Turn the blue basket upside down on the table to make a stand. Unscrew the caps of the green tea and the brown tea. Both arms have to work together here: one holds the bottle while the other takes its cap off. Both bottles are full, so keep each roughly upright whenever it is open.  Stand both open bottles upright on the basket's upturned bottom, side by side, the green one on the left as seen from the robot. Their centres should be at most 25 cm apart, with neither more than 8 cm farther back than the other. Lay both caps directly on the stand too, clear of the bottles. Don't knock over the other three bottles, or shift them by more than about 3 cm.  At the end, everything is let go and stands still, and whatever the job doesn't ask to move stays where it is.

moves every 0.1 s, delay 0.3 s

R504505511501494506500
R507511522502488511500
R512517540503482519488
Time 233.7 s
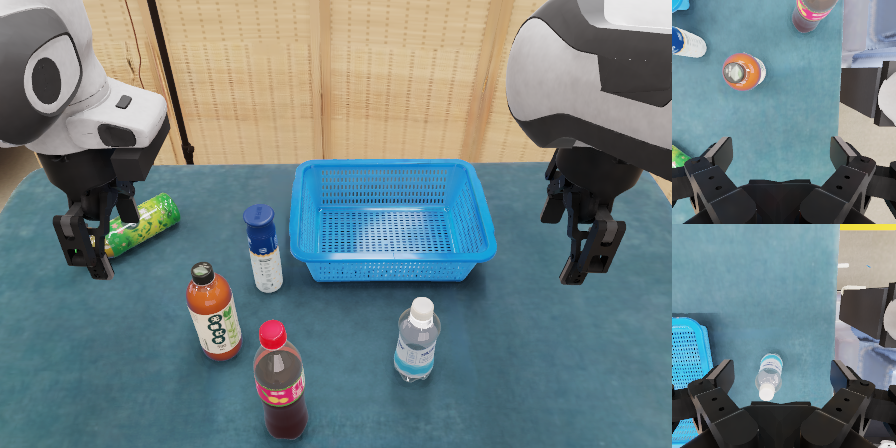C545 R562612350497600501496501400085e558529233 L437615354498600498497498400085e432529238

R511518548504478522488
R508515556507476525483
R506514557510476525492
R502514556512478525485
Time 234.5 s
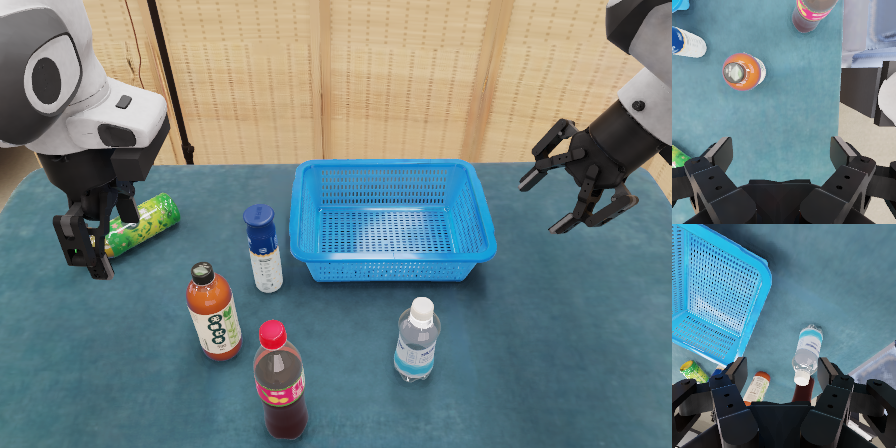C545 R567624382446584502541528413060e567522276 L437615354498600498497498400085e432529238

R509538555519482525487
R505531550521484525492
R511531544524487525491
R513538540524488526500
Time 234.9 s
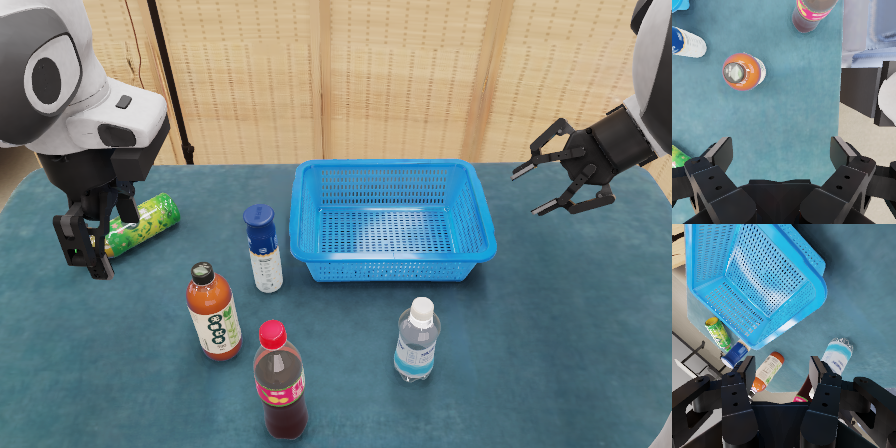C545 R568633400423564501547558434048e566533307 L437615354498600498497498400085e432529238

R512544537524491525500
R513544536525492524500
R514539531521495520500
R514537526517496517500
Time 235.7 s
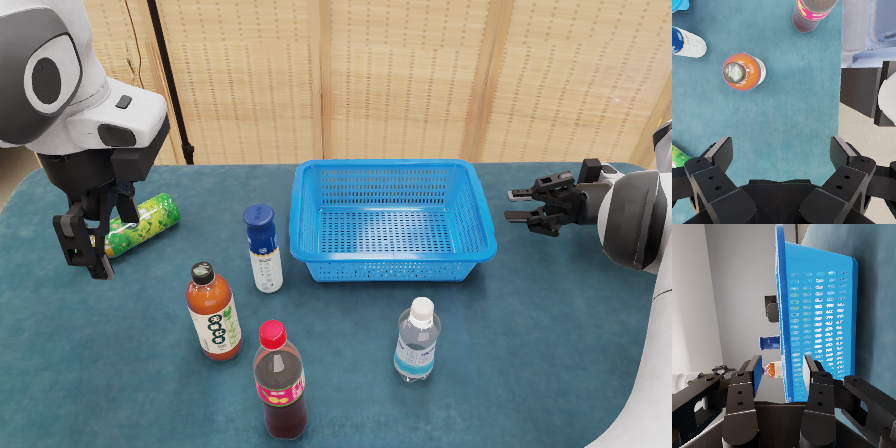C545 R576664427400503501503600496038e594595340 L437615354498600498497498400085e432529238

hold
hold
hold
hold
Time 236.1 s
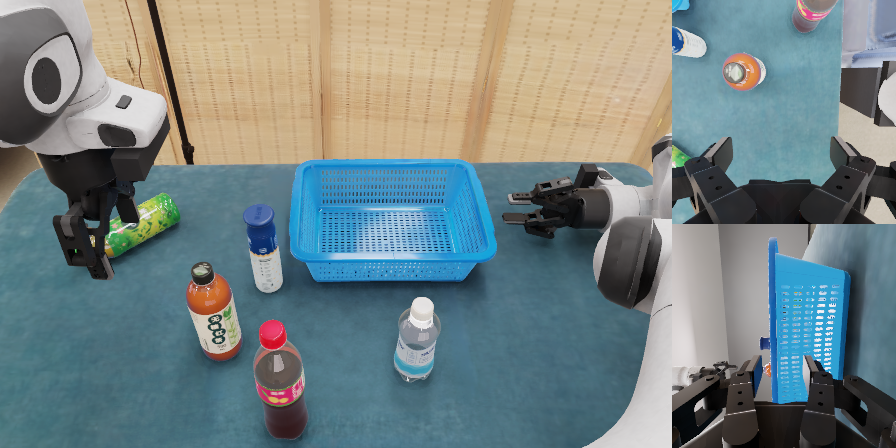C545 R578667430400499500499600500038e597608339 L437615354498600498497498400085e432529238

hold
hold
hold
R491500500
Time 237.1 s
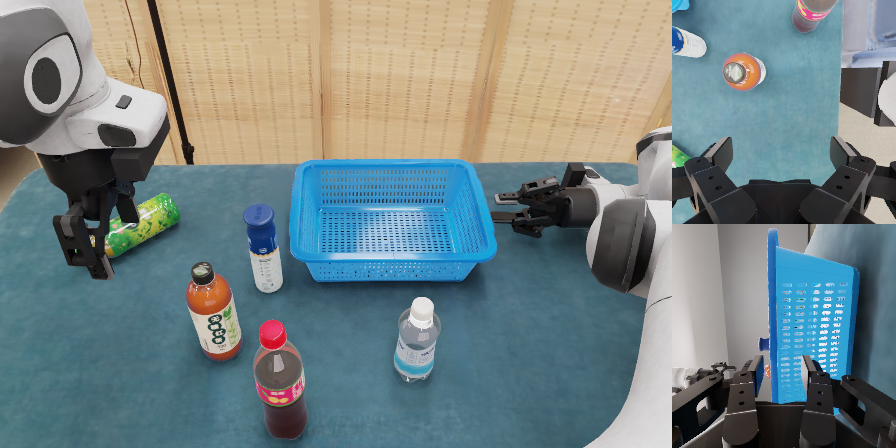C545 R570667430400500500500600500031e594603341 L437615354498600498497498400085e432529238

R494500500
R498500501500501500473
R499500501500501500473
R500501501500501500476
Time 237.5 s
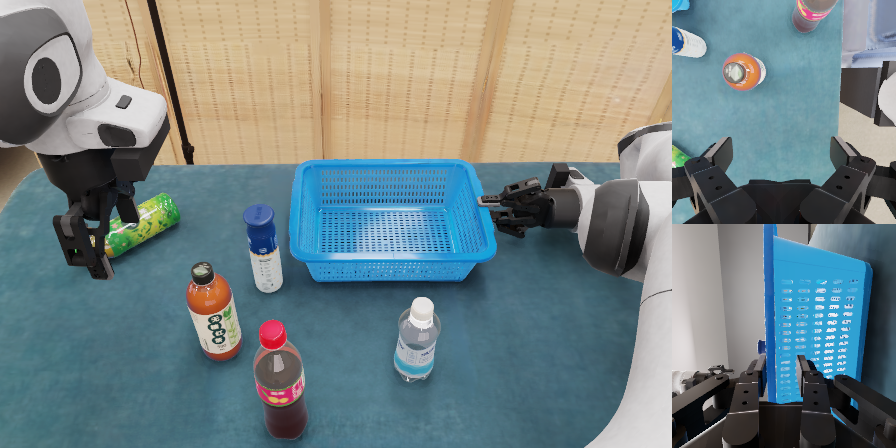C545 R564667429400500500500600500027e591598342 L437615354498600498497498400085e432529238

R499504500500501499484
R499503500500500500487
R499504500500500500487
R499503500500500500487
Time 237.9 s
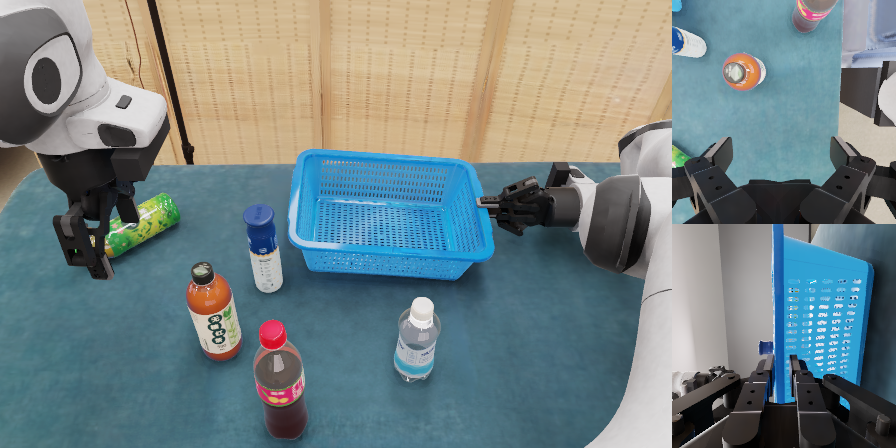C545 R564666430400499501499600500013e591597342 L437615354498600498497498400085e432529238

R499503500
R499503500
R500503500
R500503500
R499503500
R499503500
R499503500
R500503500
R501492501 L507507507500503500500
R503480501 L514514514501505499500
R507464502495501500490 L524525524501508499485
R511453503491502501490 L528529528501509499485
R515457504480503501493 L528528528501508499478
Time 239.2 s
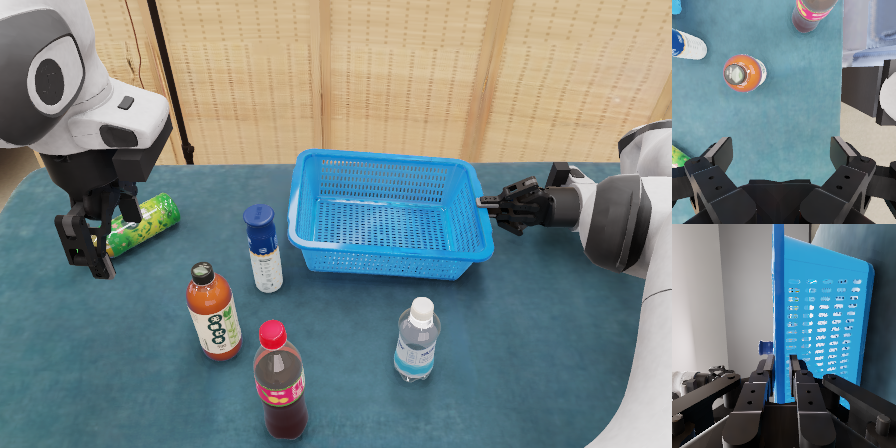C545 R564666430400500501500600500013e591595342 L438616356498600498494498400085e432528241

R516463504469503502494 L526524526501506499488
R514472504460502504494 L517517519501503499489
R513476504454502505494 L513512513
R509484503452502504494 L506505506
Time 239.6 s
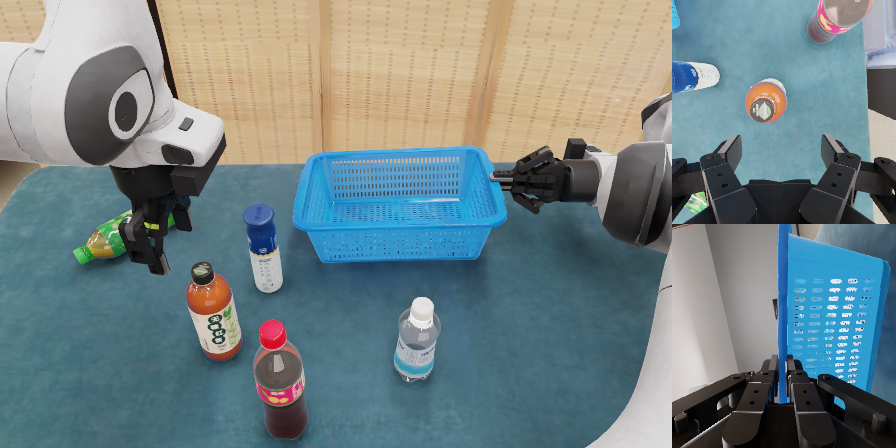C545 R568651431400501503500597477006e591585340 L449627366499600500482500402066e432523255

R506487503452501504494 L503502502
R502489503452500504494
R501492502452500505494
R502498502452501504494
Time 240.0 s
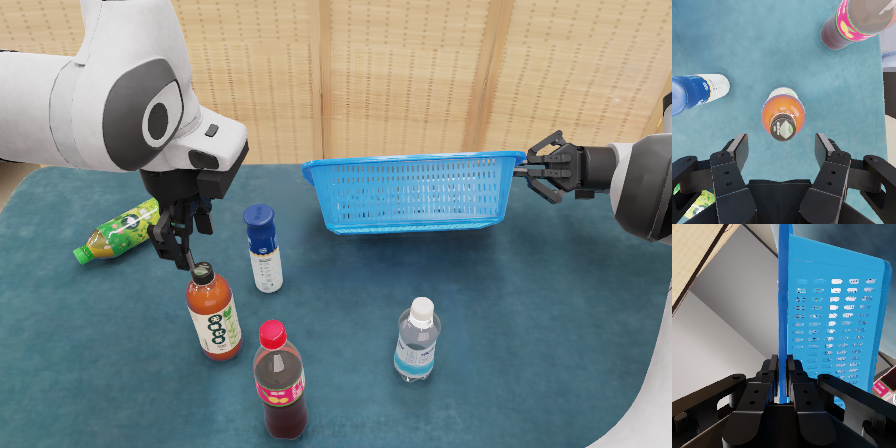C545 R573645432400501506496560420006e593582339 L453631371500600501480501402059e434521263

R502502502452502503494
R502511502452502501494
R501517501452502500494
R501523502452503499494
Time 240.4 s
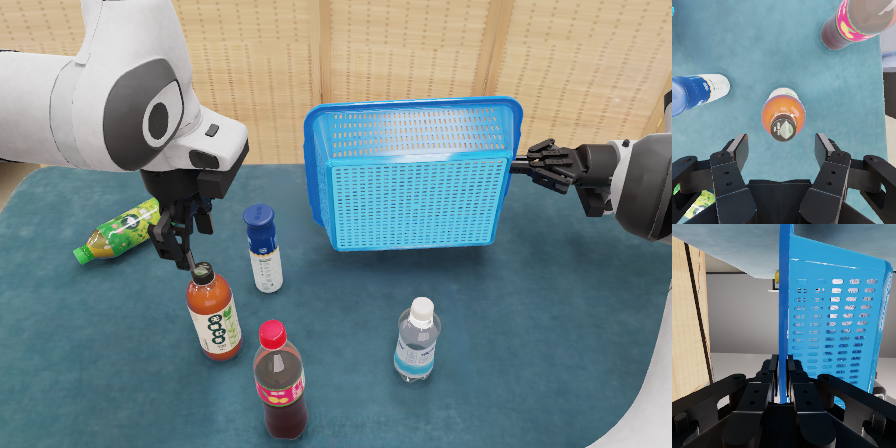C545 R573645432400501506494491401006e593582339 L453631371500600501481501402059e434521263

R502524503452504498494
R503524502453505498494
R502524502454505498494
R501526502463505497494
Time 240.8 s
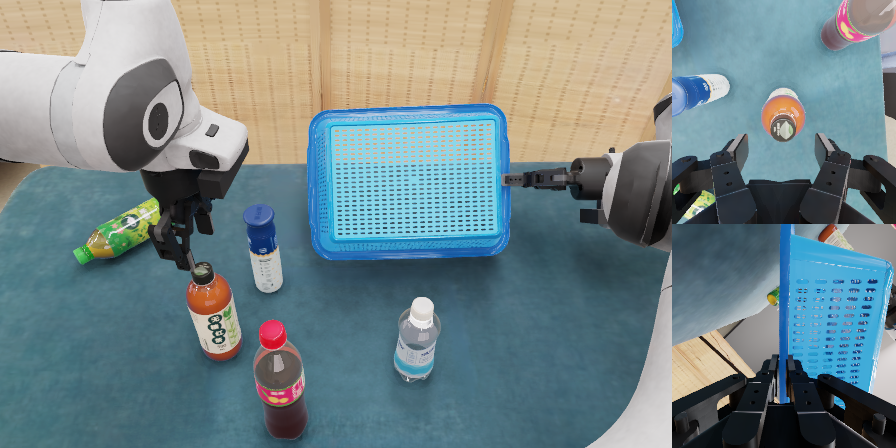C545 R573655432401508508489427433006e592585340 L453632371500600501481501402059e434521263

R501526502472504497493
R501525502485503496493
R501524502494501496493
R501517501499500496494
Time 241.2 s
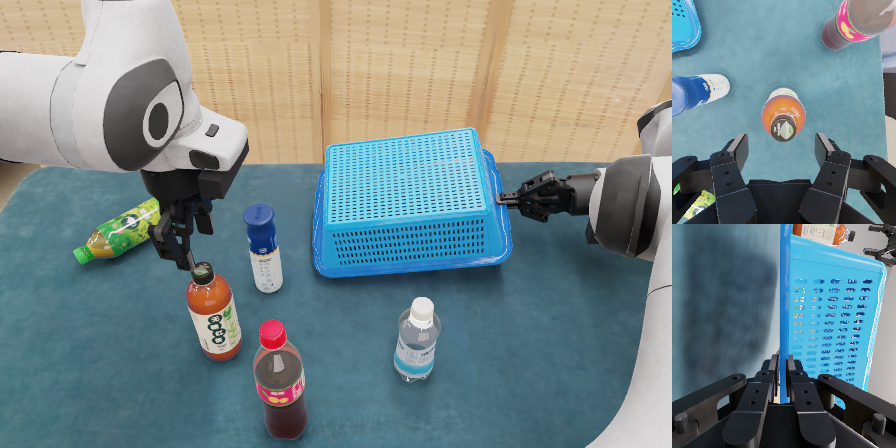C545 R574667432402518507481403488006e590589341 L453632371500600501481501402059e434521263

R502513502500500496494
R501504502
R501500502
R501498502
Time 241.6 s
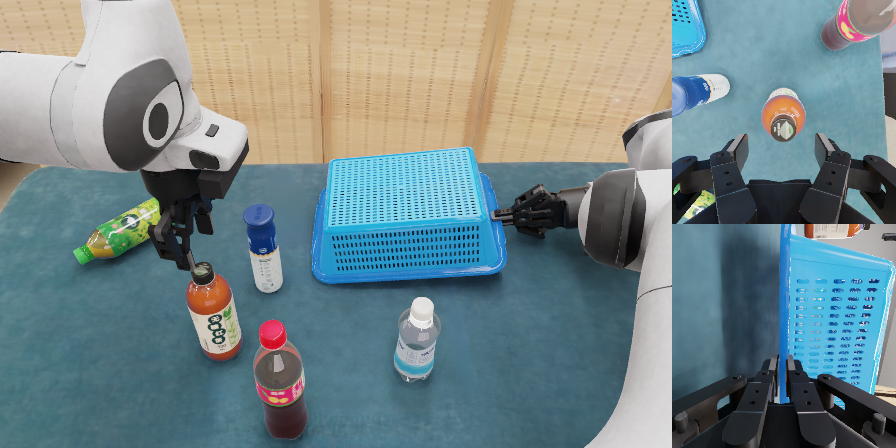C545 R574677432403524507475403498006e590593342 L453632371500600501481501402059e434521263

R501498502
R501498501
R501498501
R501499501
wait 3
R500503500500500498514 L499510500500500500495
R500506500501500495508 L497520500500500500495
R500511500501500490512 L497530500500500500489
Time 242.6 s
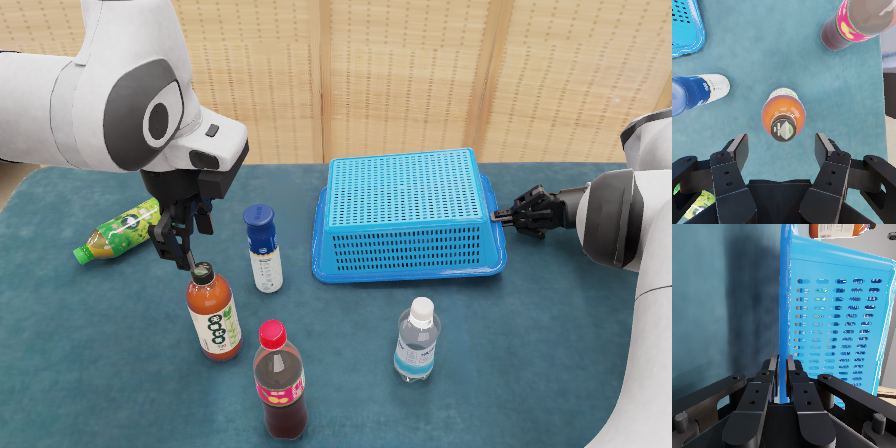C545 R574677432404526507474403498006e589593342 L453632371500600501481501402059e434521263

R499512498501500489500 L497530500500500500493
R502511499501500489505 L499521500500500500495
R505510498501500491500 L499513500
R510505498500499495500 L500504501500500500460
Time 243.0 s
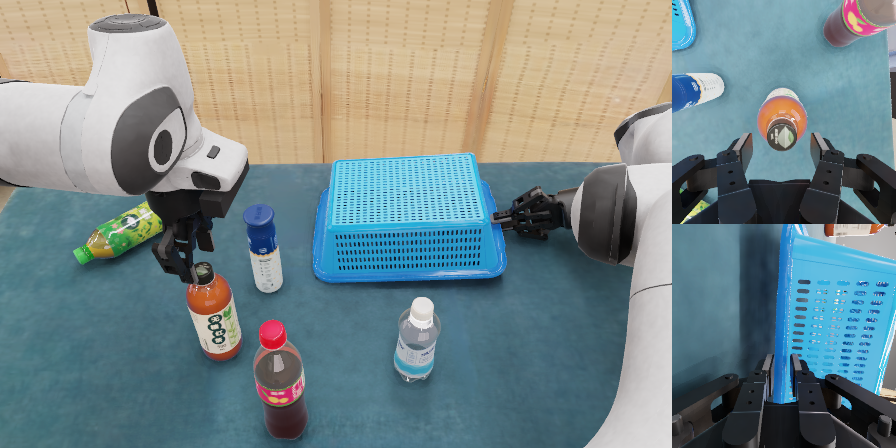C545 R574681433407535508465406496017e587591343 L452640371500600500481500402049e434521267

R513500499500499498500 L500501500500500501460
R516492500500499500505 L500500500500500501460
R516487500499500500505 L500499500500500500467
R513478499499500500511 L499499500500500500472
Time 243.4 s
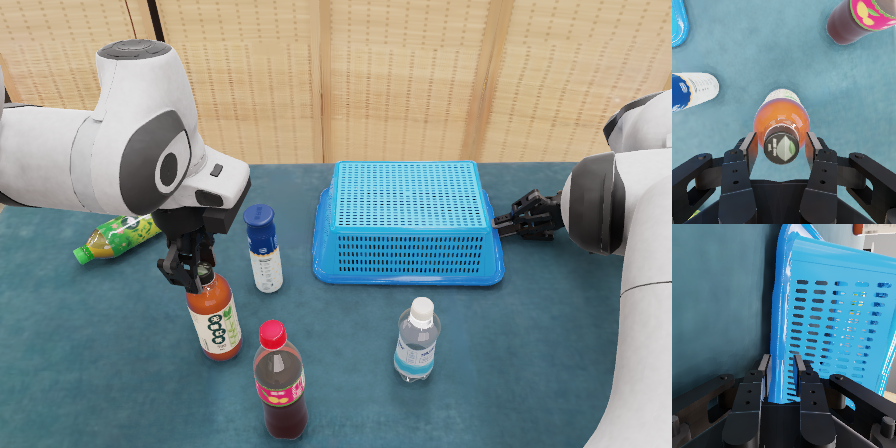C545 R577684433411545508455411495021e584588343 L452645371500600500481500402038e435521271

R511474500499499500507 L499499500500500500472
R507477499499499500506 L500499500500500500472
R506485498
R502495497
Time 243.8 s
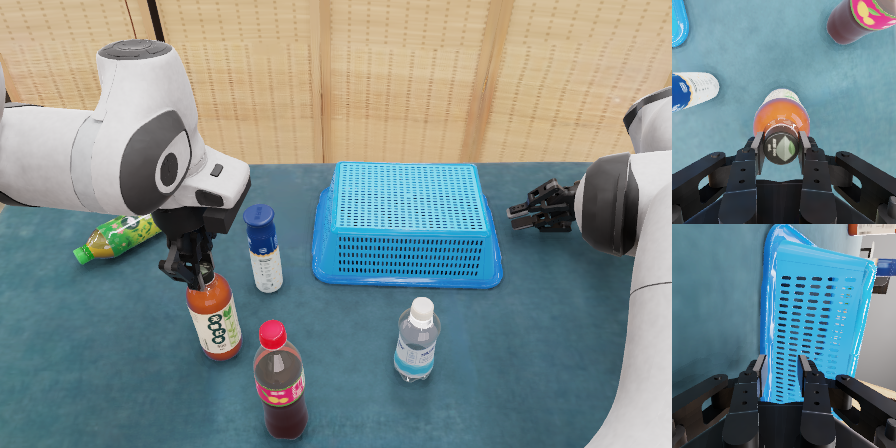C545 R583677434411545509455411495031e587587342 L452645371500600500481500402028e435521271

R500499497
R499501498
R499501498
R499501498
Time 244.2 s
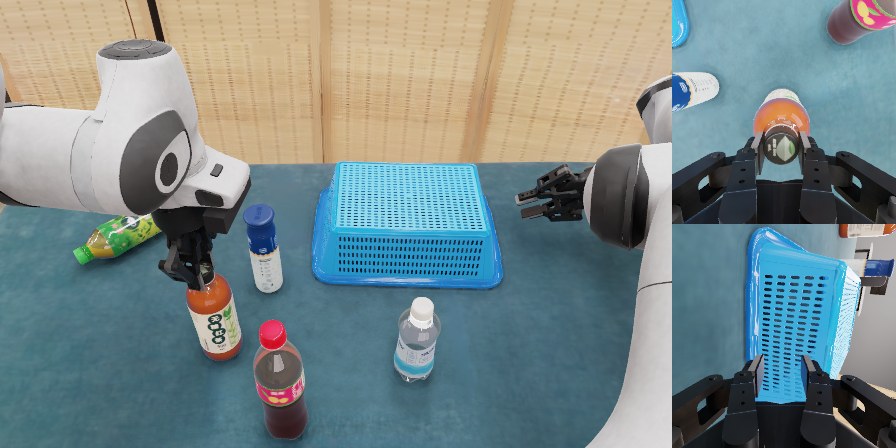C545 R586671434411545508454411495034e588584341 L452645371500600500481500402028e435521271

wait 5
R496494498 L501490500
R492488496 L503480501
R486480493503499500512 L512467504
R482479492505499499512 L521463506
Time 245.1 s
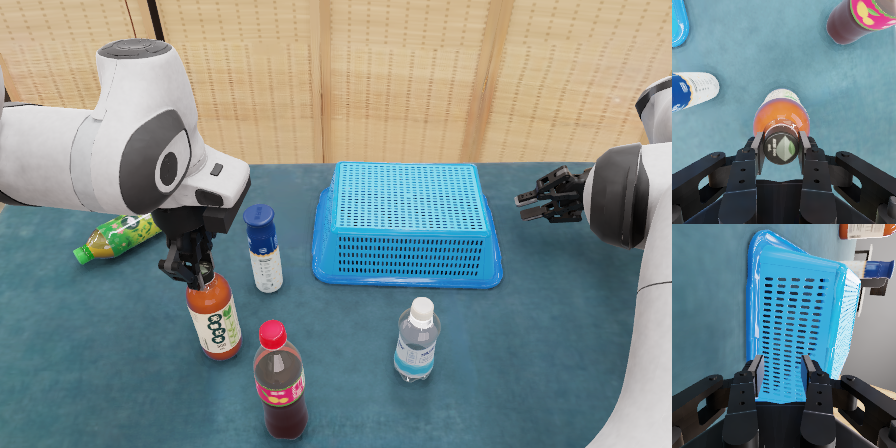C545 R585671434411545508455411496034e587583341 L452645371500600500481500402028e435521271

R480479491515497498518 L534464512
R480479491525495496509 L541466516
R479478491537493495517 L545471522
R479479491545491493509 L545474525499501500490
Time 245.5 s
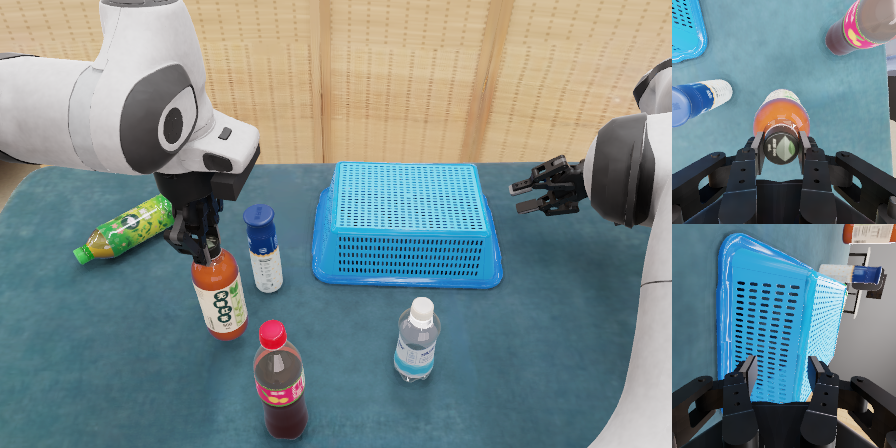C545 R579663431411544509455412488046e584573339 L458632373500600501481501402028e435521267

R478480491548491490516 L545478529
R479481492546492489508 L544480530
R486487494529496493506 L526490519
R486488494524497493508 L526492521
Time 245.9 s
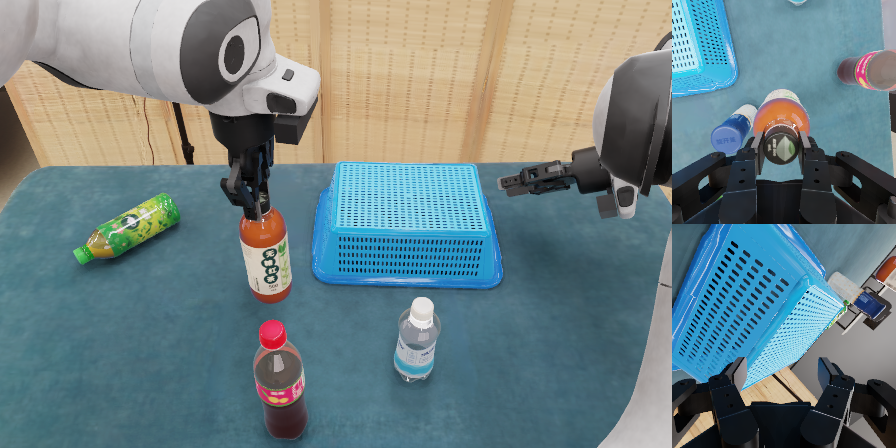C545 R571654428412543522454437438064e578556331 L476619381500600501479501402028e437521273

R484485496530494490508 L531491527500501501490
R476478493524497492511 L548489540
R475478492514499495505 L549493541
R478481494506500498500 L542497539
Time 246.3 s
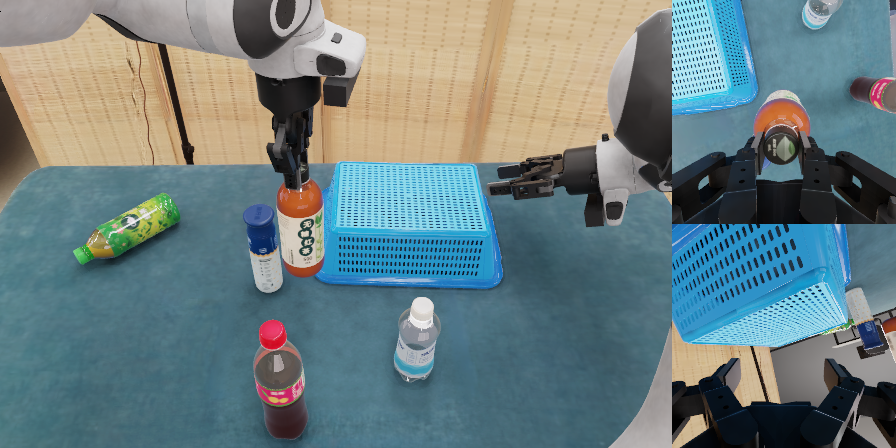C545 R564647425415540534456481412077e574545323 L488614391500600501479501402028e441522285

R478482494 L542496540
R479483495 L546498539
R480483496 L547501538
R486489498 L543502535
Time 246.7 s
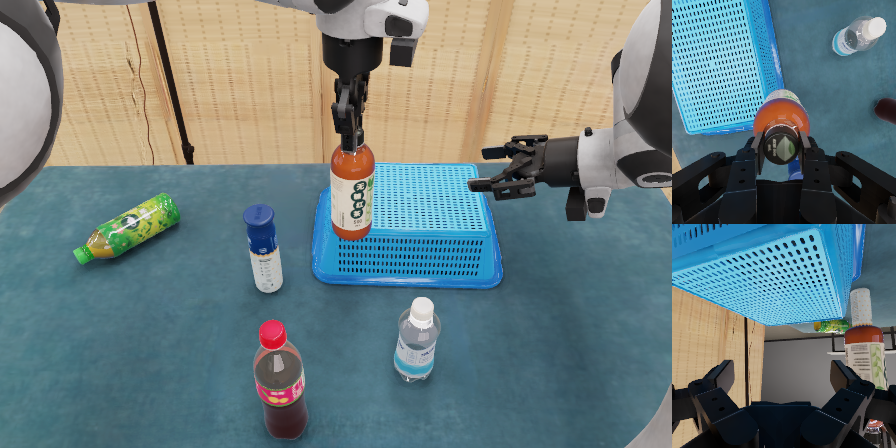C545 R554638422416539538458500409085e570537314 L507611407500600501478501402028e448529304

R491492499 L540501531
R497497500 L530500522
L522501515
R501500502 L509500508
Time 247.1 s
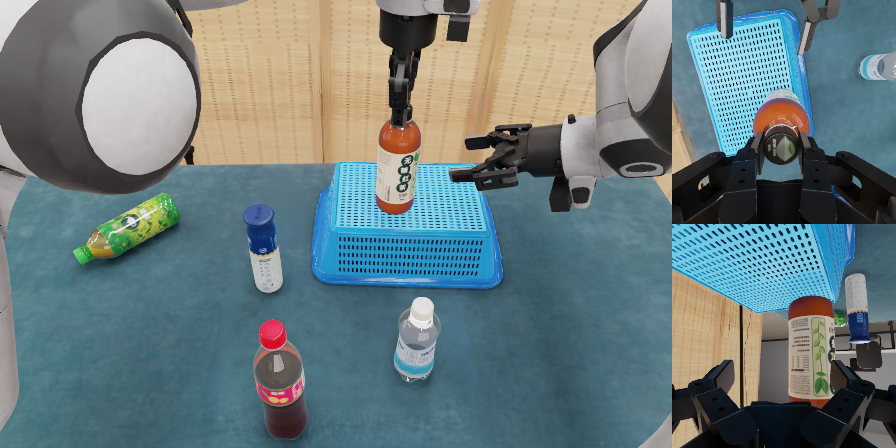C545 R546632420416539538458500409085e567532309 L525611421500600500478500402028e457541321

R501500502 L503501504
R501500502 L500502501
L500503500
L501503500
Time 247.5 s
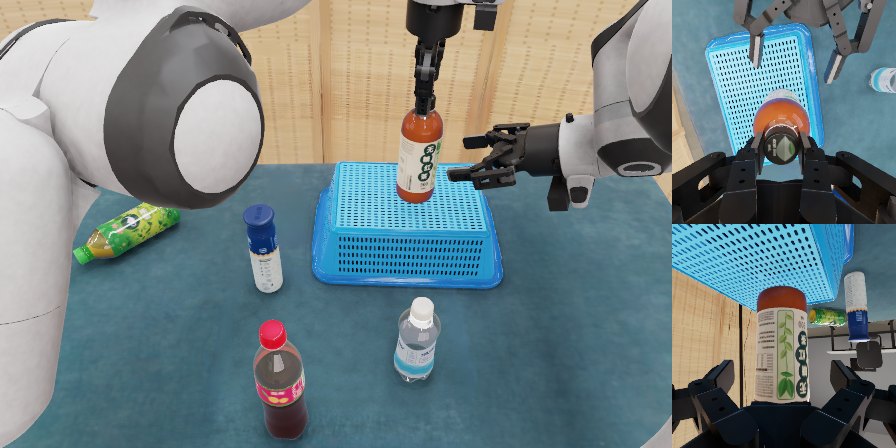C545 R545632420416539538458500409085e566532308 L533610426500600500478500402028e464550329

hold
hold
hold
hold
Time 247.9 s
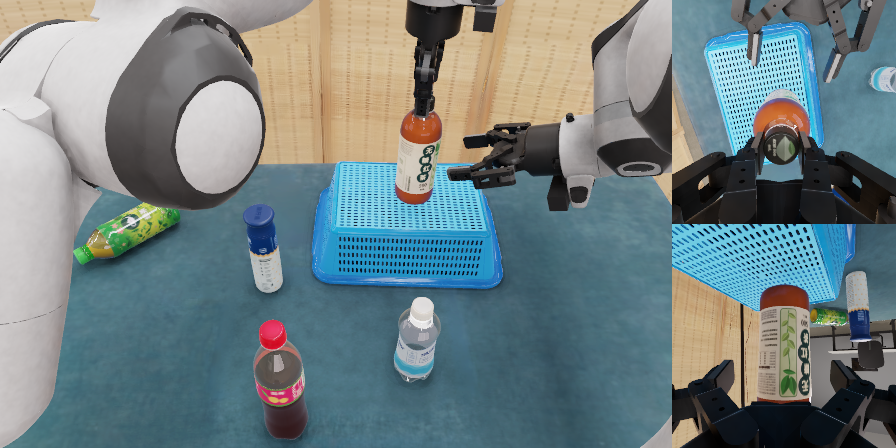C545 R546632420416539539458500409085e566532308 L533611426499600500478500402028e464551329

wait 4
R491503504
R483505508
R472509512
R469511514
R473511514
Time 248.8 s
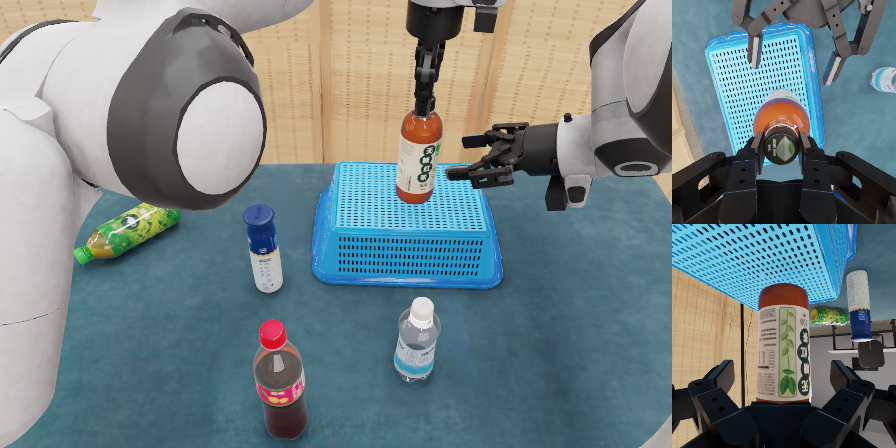C545 R544632421416539539458499409085e566533309 L533611426499600500478500402028e464551329

R477511513
R486507508
R492504504
R498501502501500500460
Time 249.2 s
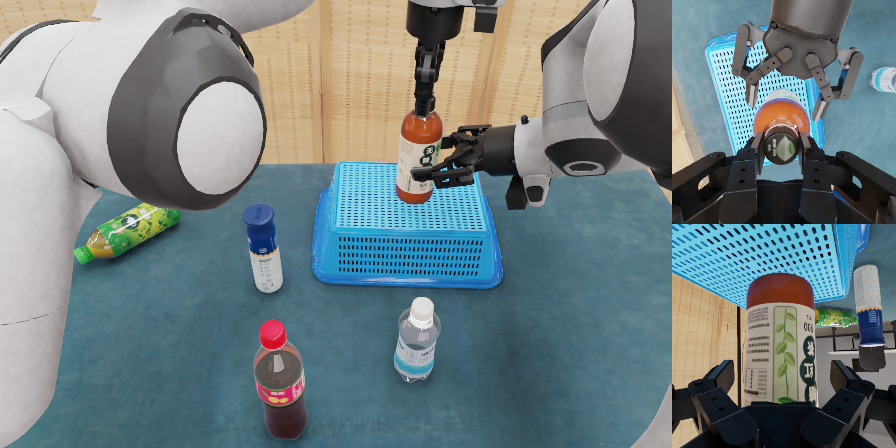C545 R532637426416539539458499409085e563535313 L533611426499600500478500402028e464551329

R499500501501500500460
R499500500500500500460
R500500500500500500460
R500500500500500500460
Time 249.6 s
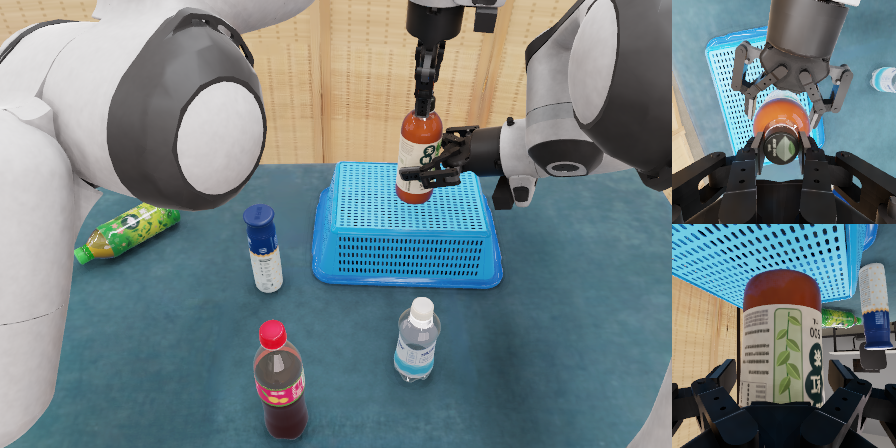C545 R529638428416539539458500409077e562536315 L533611426499600500478500402028e464551329

R500500500500500500460
R500500500500500500460
R500500500500500500460 L500499500500489500490
L500499500500478500490
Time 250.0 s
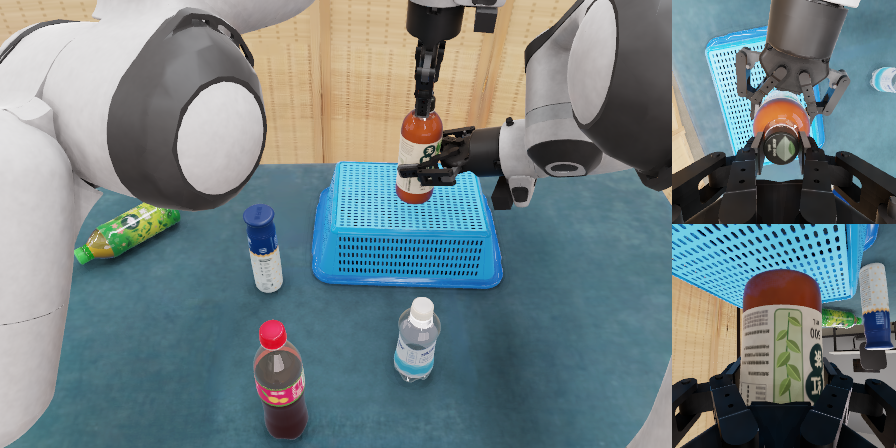C545 R528638428416539539458500409061e562536315 L533611426499600500478500402028e464551329

L500499500500464500490
L500499499500453500490
L499499500500450500490
L499498500500450500490
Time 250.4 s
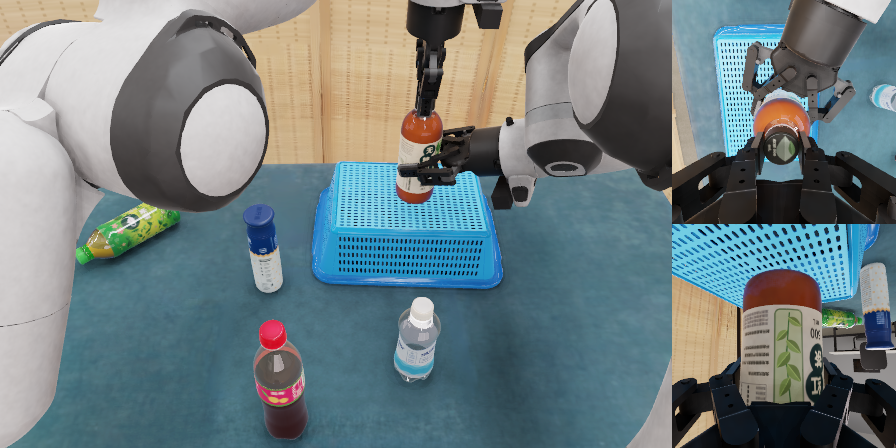C545 R528638428417539539457500410061e562536315 L533611426499600500503500400028e464551328

L499498500500450500490
L499498501501450500490
L499497501501452500490
R500498499 L499498501500454500490
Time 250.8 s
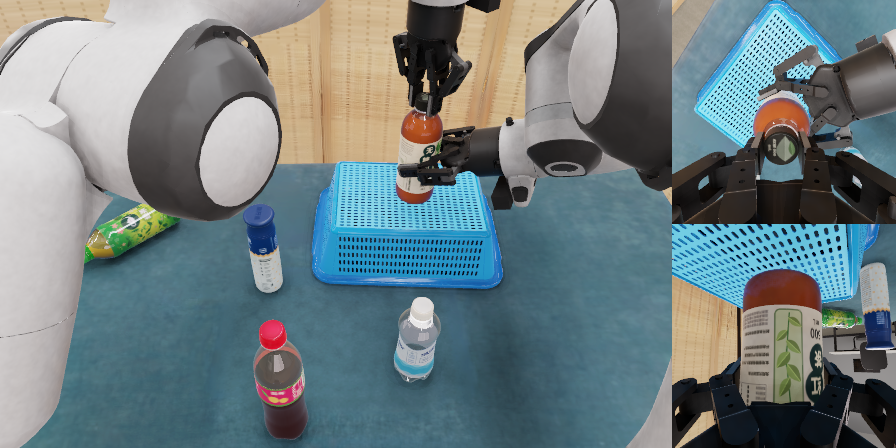C545 R528638428417539539457500410061e562536315 L533611426499600499570500429028e466551327

R500496499 L498498501500463500490
R500497499 L498496501500472500490
L498491502500484500490
L498488501500492500490
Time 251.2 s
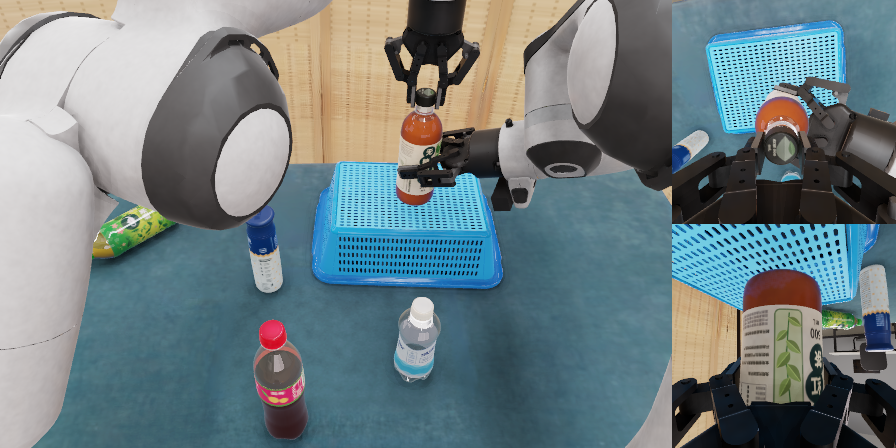C545 R528639428417539539458500409061e562537315 L533609426500600499600500491028e468550326

R501499502 L499487499499497500490
R500499502 L500488499
L500495500
hold
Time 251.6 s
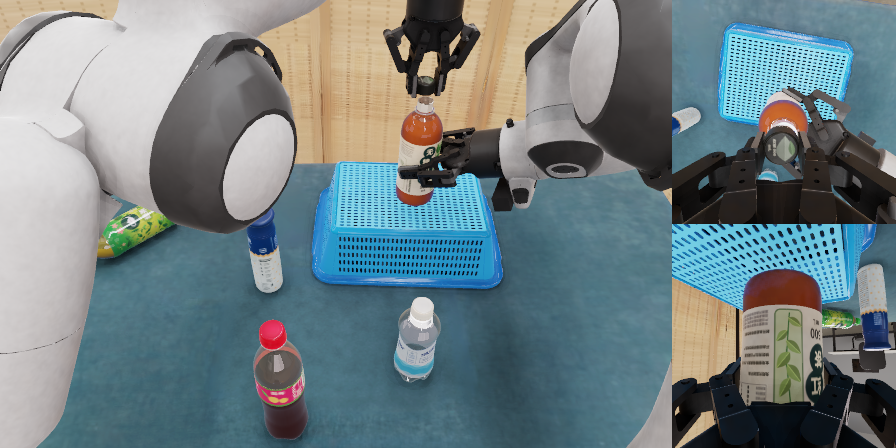C545 R528639428416539539458500409061e562536315 L533603427500600500599500513028e468550326

L499505499
L499504499
L499503499
L499502500
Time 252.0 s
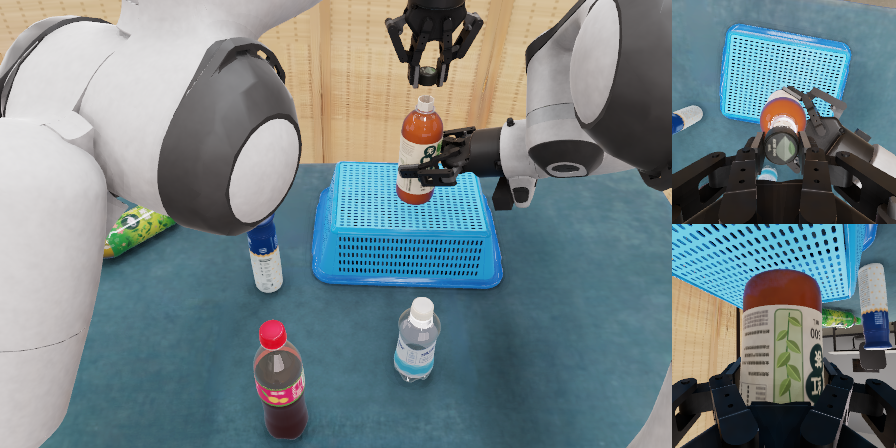C545 R528638428416539539458500409061e562536315 L533601427500600500599500513028e469551326

hold
hold
hold
hold
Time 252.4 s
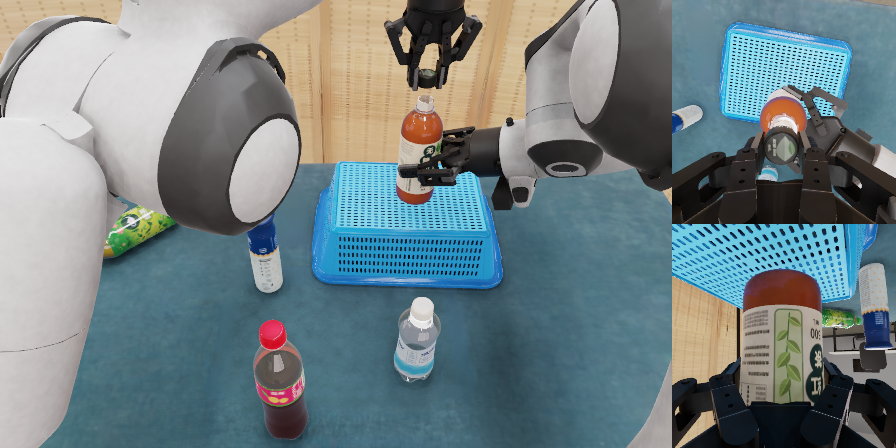C545 R528638428416539539458500409061e562536315 L533601427500600500599500513028e469552327

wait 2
R500506500 L491507510
R500511500 L482513519
R500516500 L472527530
R500515501 L471535532
R501511501 L475546528
R501508500 L478552523
R501504500 L481557518500501500490
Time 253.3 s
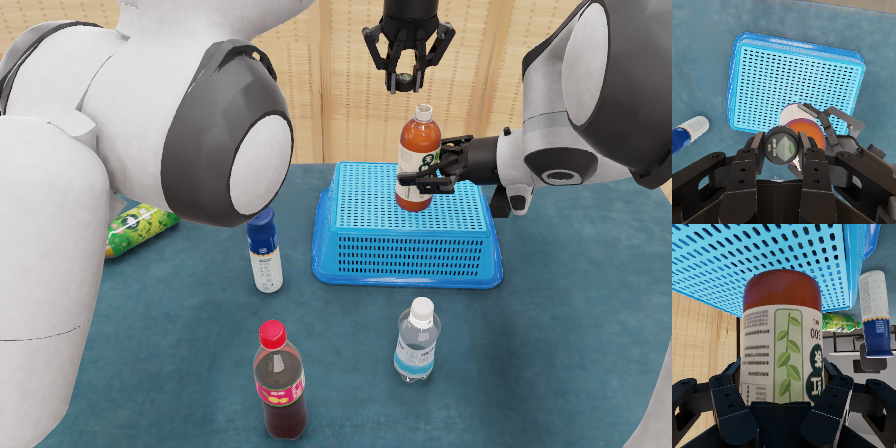C545 R528643428417539539457500409061e562538317 L524609435500600499599500513028e467554330

R500502500 L482558516
L484558515
R500502499 L485557516
R500502499500500500524 L489549513
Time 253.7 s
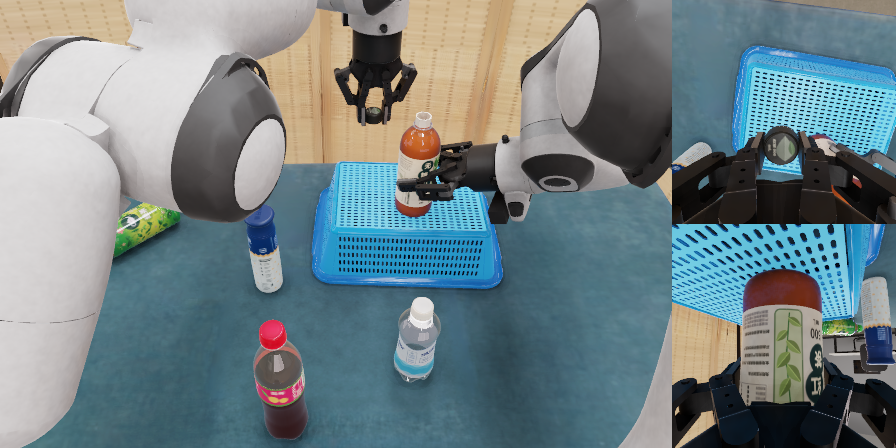C545 R528646428417539539457500410061e562539319 L514631444499600499599501512028e464559335

R500502499500500500524 L491542511
R500502499500500500524 L497529506
R501502499500500500518 L500522503
R501502499500500500509 L501513501
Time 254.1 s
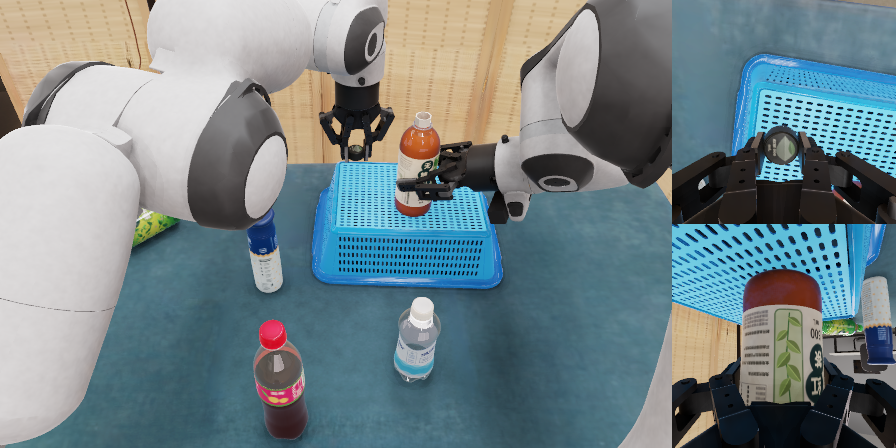C545 R528646428417539539457500410064e562540319 L508654449500600499599501512028e464566340

L501508501
L501504501500501500516
L501503501500501500516
L501503501500500500516
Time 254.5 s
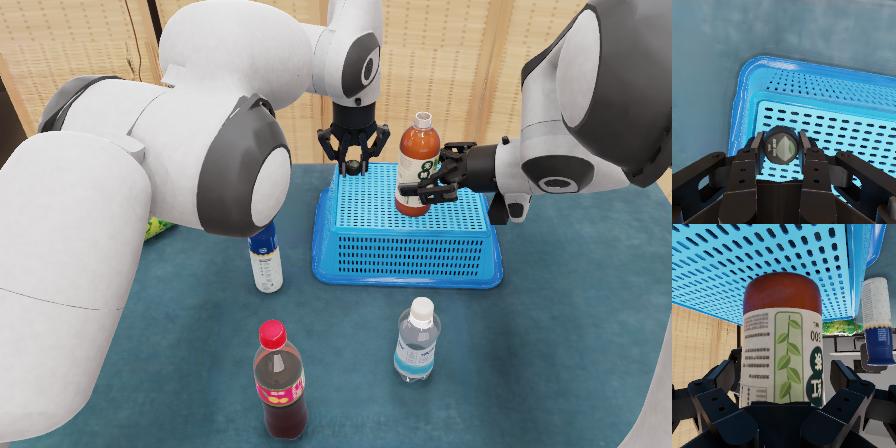C545 R528646428416538539457500410085e562540319 L507662450500600499599500512028e464570342

L501503501500500500509
hold
hold
hold
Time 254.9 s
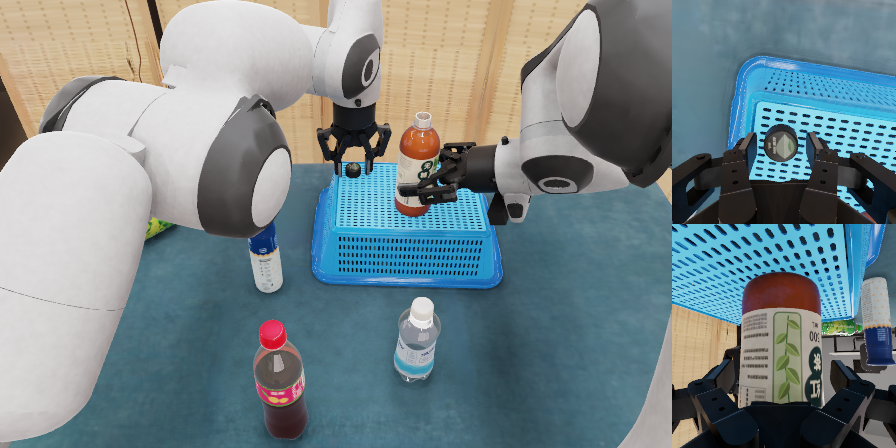C545 R528647428416538539457500410085e562540319 L507662450500600499599500512044e464570342

hold
hold
R509494496 L499491500
R518489491 L498481500
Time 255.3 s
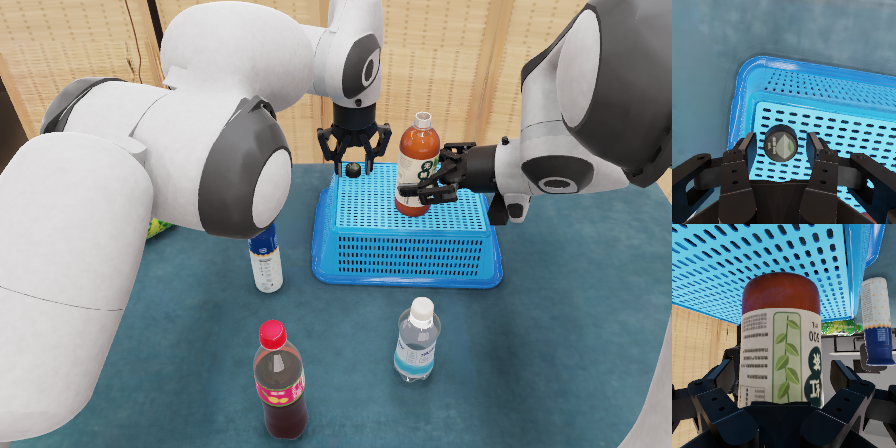C545 R528647428416538539457500410085e562539319 L507662451500600499599500512045e464570342

R527480485 L488474497501503500500
R530476483 L477473494500506500500
R523473486498499499500 L459486490501511500509
R516472489496500497500 L450497490501514499509
R504470494490502492493 L443505486502516498513
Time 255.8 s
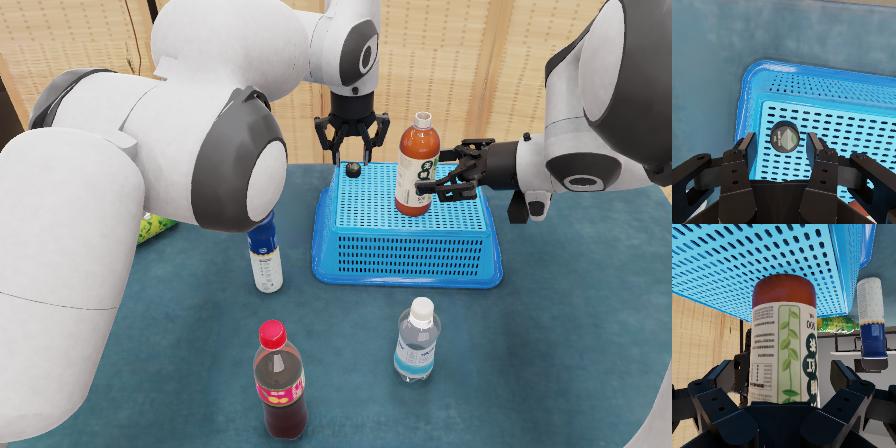C545 R537641425417538540457500410085e564536315 L505655451500600500600500508045e462567340

R498469497485504488493 L441505485502517498507
R491468500480507483491 L441504483502517498512
R490470500477509481500 L441504482502517498507
R490474501478510480492 L442504483502517498512
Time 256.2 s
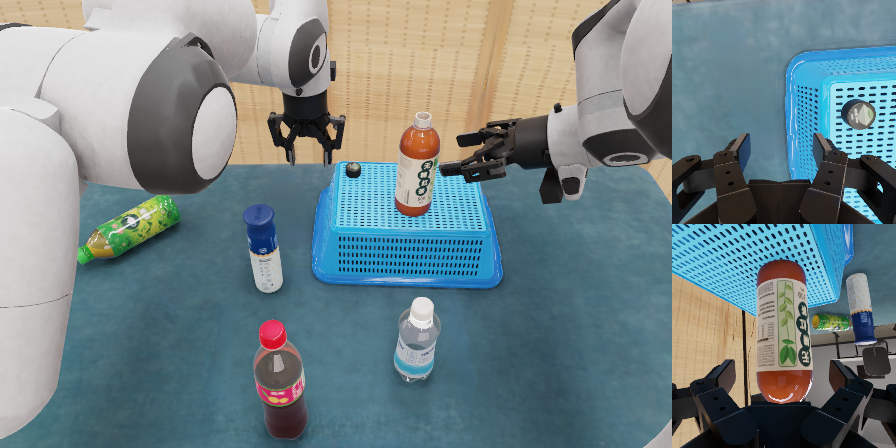C545 R543630422421548538455495411080e564531305 L483655447501600502599499487058e453554336

R493485501487507487500 L467502489501510499507
R493485502486508486500 L468501489501510499505
R491485500483510484500 L461502488502515499506
R489481503487508485500 L461502489502509499506
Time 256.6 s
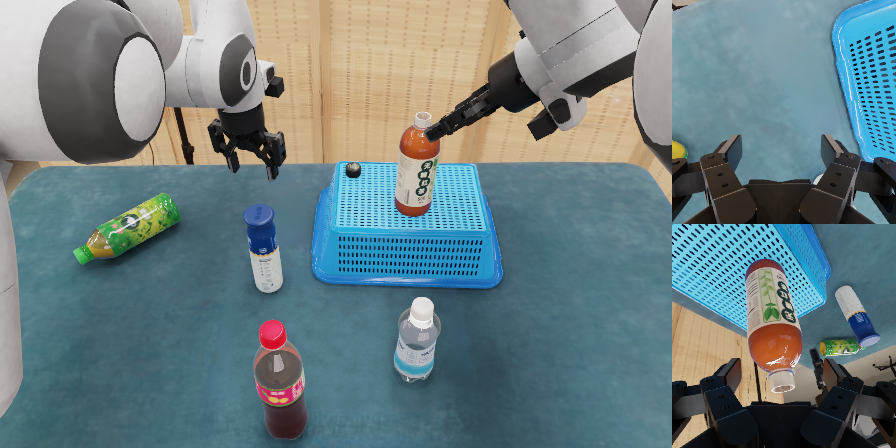C545 R538618422440575529442484420071e559526296 L458657442503600504593498464072e443546331

R484479504488509484500 L458502489502510499505
R490486501484514480492 L463503491502516499500
R481476506482516474492 L442506487503516499500
R472475507487514478492 L432506489503512499500
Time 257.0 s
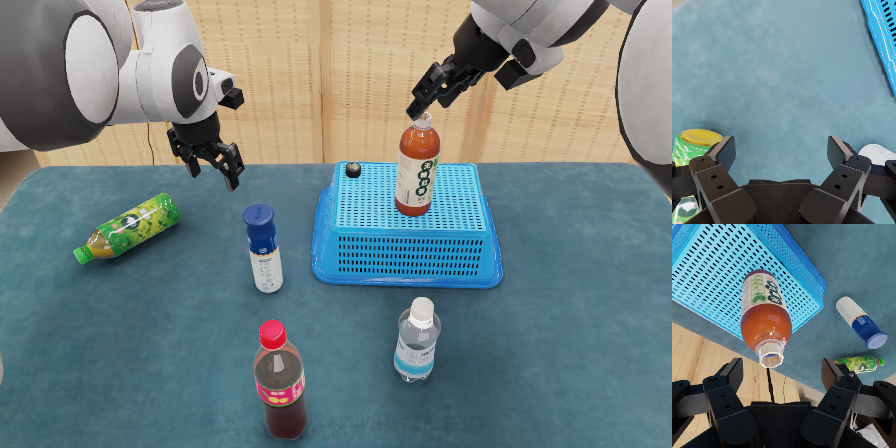C545 R533611423459589520429483432070e556526295 L442659438505600506586499449081e435543329

R479481507489512481500 L443505490502510499500
R479483508493508488500 L453505494500506499500
R474481508496504493500 L451506495
R475484508499502497500 L464505497
